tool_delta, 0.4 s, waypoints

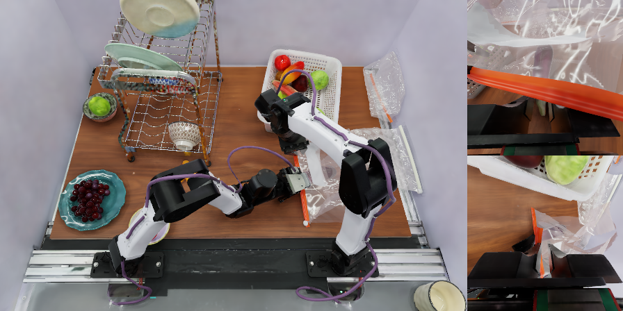R 205 827 483, 39 87 30, 91 -42 3, 14. L 210 921 423, 87 25 43, 37 25 -90, 26. Camera 954, 1 87 49, 100 -1 0

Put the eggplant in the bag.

R497490507510499504486 L490511508496498501474
